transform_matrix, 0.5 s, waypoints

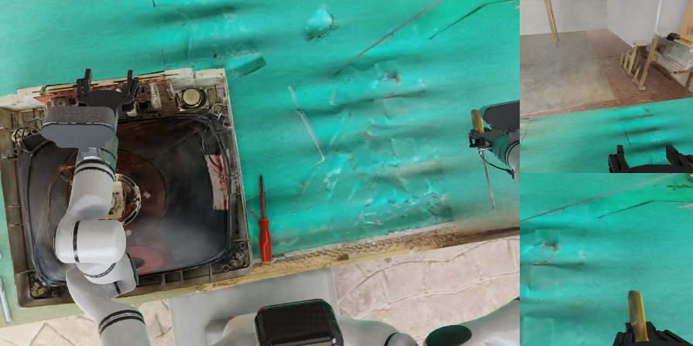R 360 -528 73, 33 -9 -94, 1 -99 10, 21. L 520 226 373, 81 -13 -57, -16 -99 -1, 62. Camera 253 97 1449, 7 -9 -99, -15 -99 8
right matrix: 0.943 0.012 0.332 0.360 0.046 -0.995 -0.094 -0.528 0.329 0.104 -0.939 0.073; gripper: 0.021
left matrix: 0.558 -0.160 0.814 0.520 -0.096 -0.987 -0.129 0.226 0.824 -0.006 -0.567 0.373; gripper: 0.062

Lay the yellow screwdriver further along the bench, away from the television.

right matrix: 0.941 0.020 0.338 0.363 0.051 -0.995 -0.082 -0.537 0.335 0.094 -0.938 0.062; gripper: 0.000
